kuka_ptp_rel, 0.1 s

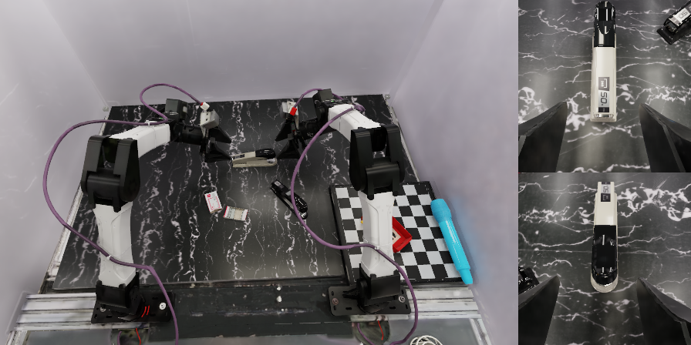R joints 8 133 104 -45 -67 -70, 455 -99 90, -2 92 -38, 100 2 -2, 68. L joints -11 130 94 -21 68 53, 459 65 87, 2 -95 -31, -100 -3 2, 66. Camera -129 -37 835, 55 0 -84, -3 -100 -2

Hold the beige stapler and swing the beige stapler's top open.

R: PTP_REL {A1 0.19, A2 0.72, A3 -0.30, A4 1.52, A5 0.06, A6 0.56}
R: GRIP(67.0)
L: GRIP(65.8)
